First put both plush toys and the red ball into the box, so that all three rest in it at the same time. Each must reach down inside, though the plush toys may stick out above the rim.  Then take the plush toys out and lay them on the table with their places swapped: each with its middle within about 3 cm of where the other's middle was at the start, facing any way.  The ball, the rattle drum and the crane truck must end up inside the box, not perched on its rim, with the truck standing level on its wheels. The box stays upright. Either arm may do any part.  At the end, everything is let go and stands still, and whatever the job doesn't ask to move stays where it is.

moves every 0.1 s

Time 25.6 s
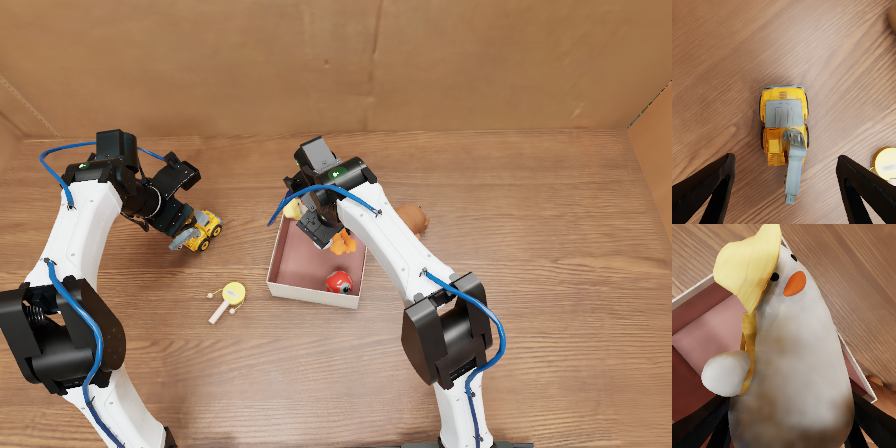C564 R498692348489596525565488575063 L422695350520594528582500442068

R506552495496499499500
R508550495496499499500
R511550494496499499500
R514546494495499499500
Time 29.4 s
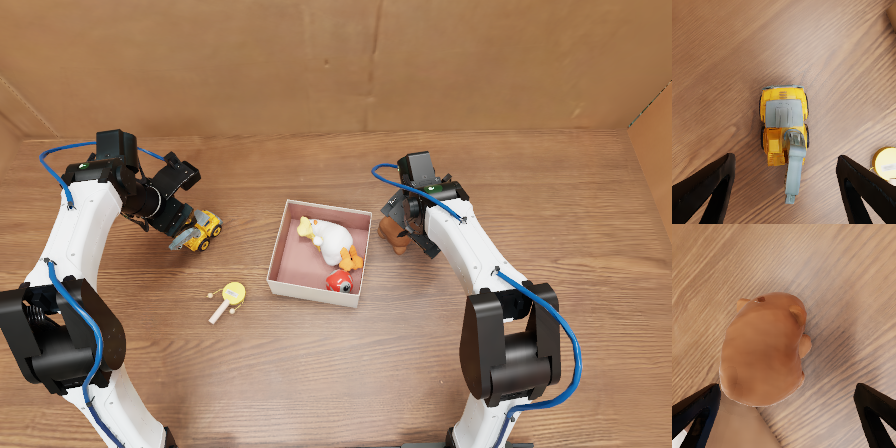C564 R546702351510595531573514433090 L422695350520594528582500442068

R504479503507505499500
R503479503506504499500
R503479503506503499500
R503482503505502498500
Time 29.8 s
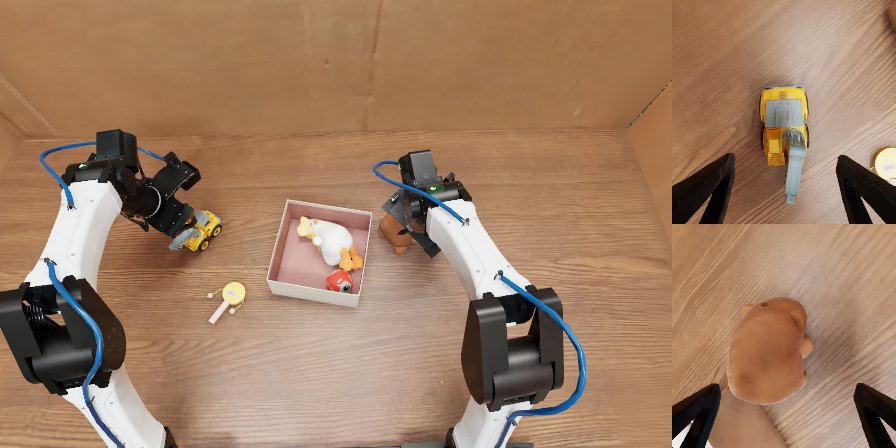C564 R547699351510594533571517431090 L422695350520594528582500442068

R502489502503501498500
R502495501
hold
hold
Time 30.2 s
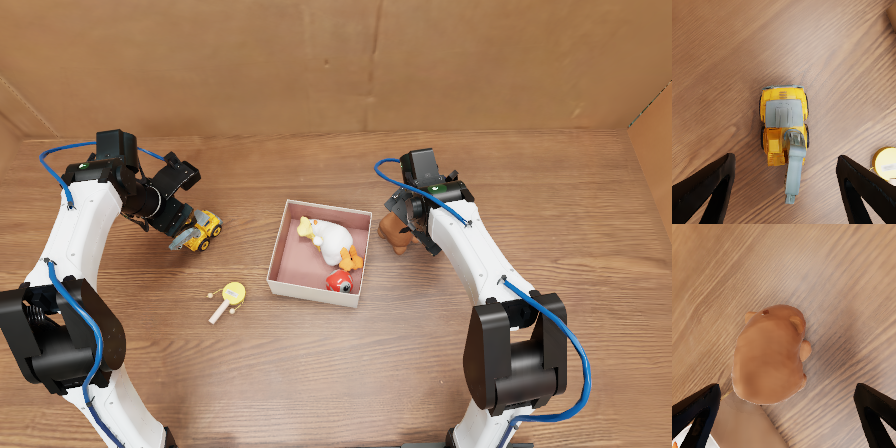C564 R548697351512593535570517431090 L422695350520594528582500442068

hold
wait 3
R499499501
R499498502
R499499502
